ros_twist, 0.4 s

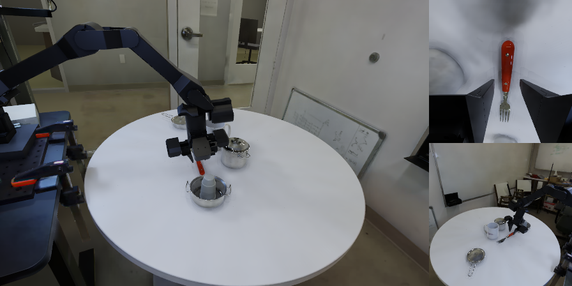R 506 -45 34, 15 19 -97, -99 8 -13, 37. Camera 313 -634 465, 33 79 -51, 94 -34 7

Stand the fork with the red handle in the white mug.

twist: {linear: {x: 0.004, y: 0.004, z: -0.032}, angular: {x: 0.00, y: 0.00, z: 0.00}}
gripper: {position: 0.037}
